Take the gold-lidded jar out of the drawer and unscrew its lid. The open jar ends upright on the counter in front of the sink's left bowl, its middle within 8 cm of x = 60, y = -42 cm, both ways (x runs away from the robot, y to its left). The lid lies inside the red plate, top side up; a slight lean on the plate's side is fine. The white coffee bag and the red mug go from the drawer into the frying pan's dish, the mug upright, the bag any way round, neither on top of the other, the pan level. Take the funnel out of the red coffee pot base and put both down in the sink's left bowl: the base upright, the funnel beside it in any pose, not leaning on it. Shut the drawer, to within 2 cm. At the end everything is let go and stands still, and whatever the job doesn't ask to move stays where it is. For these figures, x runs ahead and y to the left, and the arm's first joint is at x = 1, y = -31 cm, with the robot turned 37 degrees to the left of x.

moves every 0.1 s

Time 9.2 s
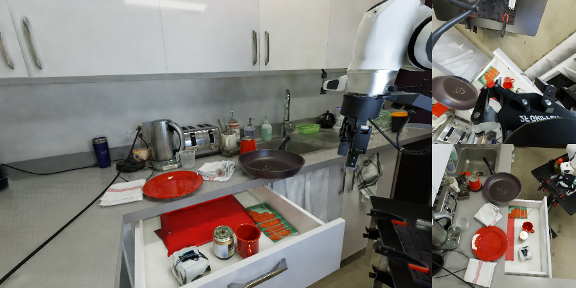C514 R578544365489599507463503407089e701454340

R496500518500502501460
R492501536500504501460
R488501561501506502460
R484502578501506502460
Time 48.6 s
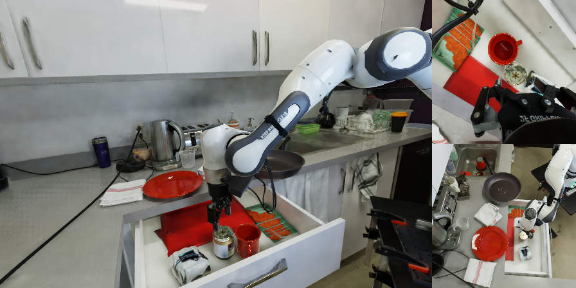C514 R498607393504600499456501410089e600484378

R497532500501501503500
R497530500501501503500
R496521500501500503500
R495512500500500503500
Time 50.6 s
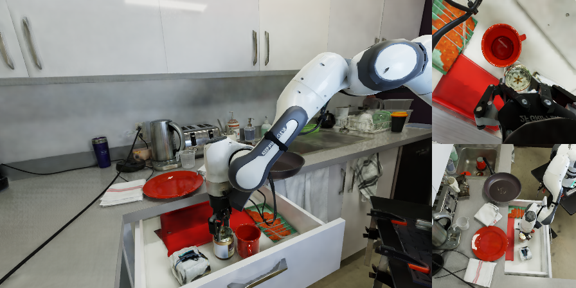C514 R497616393500600500456500410070e598488379

R503500499
hold
hold
hold
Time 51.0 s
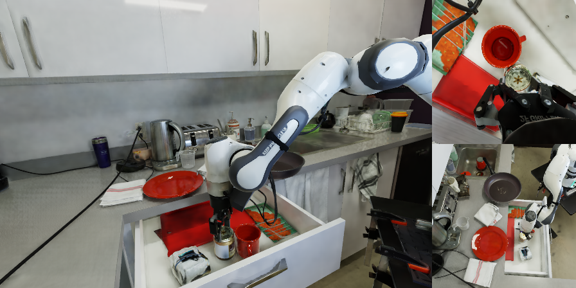C514 R498616393500600500456500410070e598487378

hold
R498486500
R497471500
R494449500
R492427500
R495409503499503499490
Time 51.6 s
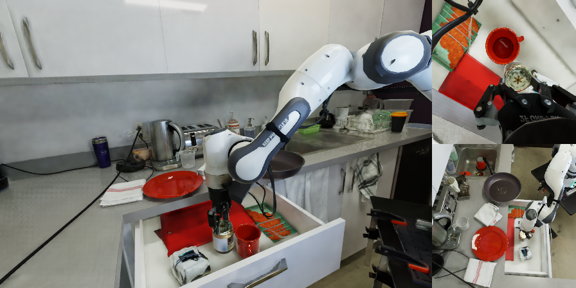C514 R497607393500600501456501410070e601483378

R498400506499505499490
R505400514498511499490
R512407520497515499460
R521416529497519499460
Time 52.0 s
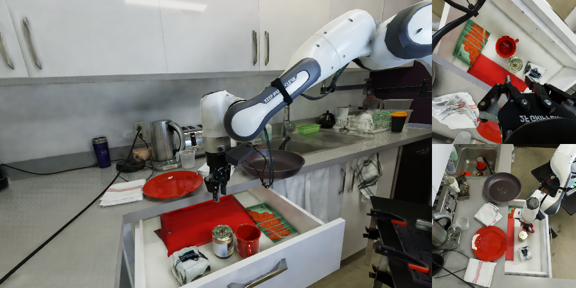C514 R498578399500600502446502416041e608472376

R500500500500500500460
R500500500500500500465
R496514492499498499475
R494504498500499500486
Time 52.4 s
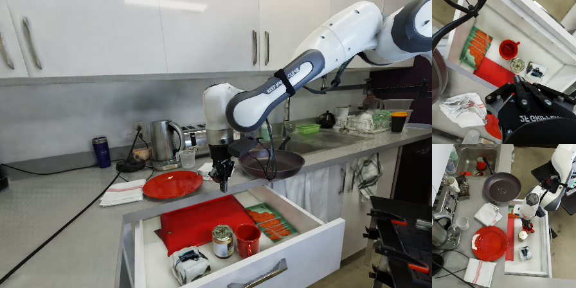C514 R501577399502600502444503417002e611469375

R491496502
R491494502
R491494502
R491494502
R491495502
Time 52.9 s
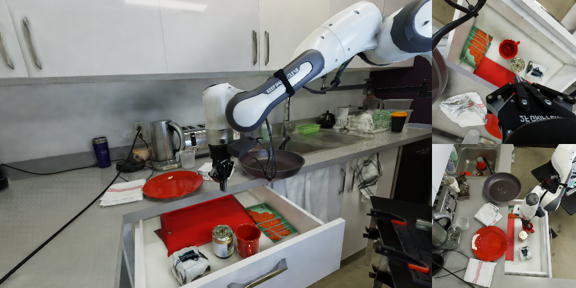C514 R500576400502600502444503417000e611469376

R493496501
R495499500
R497501500
R498502500
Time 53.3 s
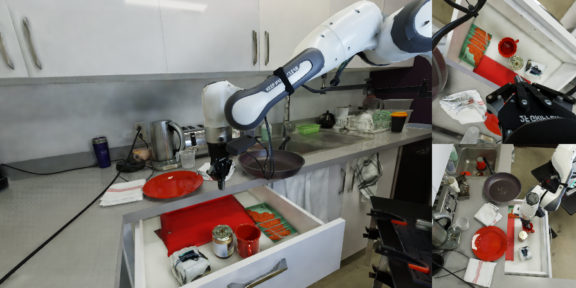C514 R499575400500600503444502417000e611469375

R499503501
R500502501
hold
hold
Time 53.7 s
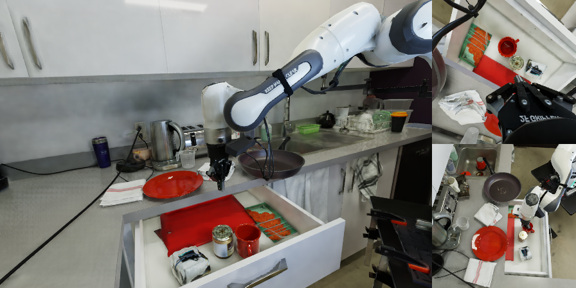C514 R498576400501600503444502417000e610470376

hold
hold
R498510495499496500540
R494521491499493501540
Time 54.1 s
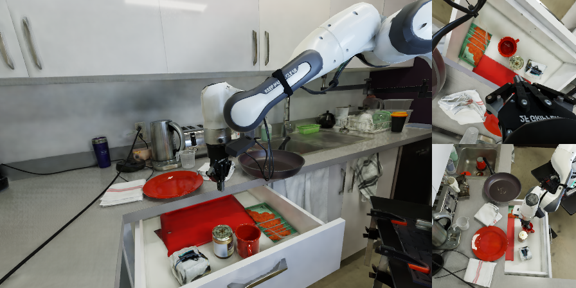C514 R498576400501600502445502417008e610471376

R491531488498491501540
R488537487498490502540
R487540488498491502540
R487540490499492502540
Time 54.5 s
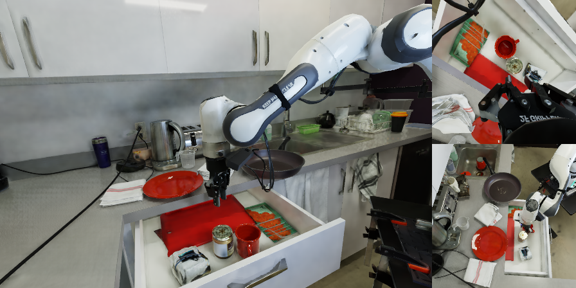C514 R497587396501600501452502412047e606475376

R488540494499494502540
R489539496499496502536
R491539498499498502527
R492539499499498502517
